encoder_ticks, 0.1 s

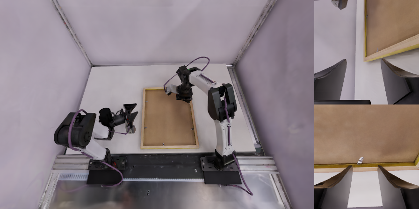R joints 21 127 103 -63 -5 -69, 405 -162 50, 3 9 -100, 100 3 3, 44. L joints -3 93 9 67 59 86, 295 162 96, 45 -88 -15, -35 -2 -94, 61. Camera -120 10 856, 51 3 -86, 1 -100 -3
2292,3493,3223,1332,1993,1260,44,2012,3111,2152,2807,2715,3029,61

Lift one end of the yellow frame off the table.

2289,3497,3219,1318,1998,1258,44,2013,3111,2152,2807,2715,3029,62
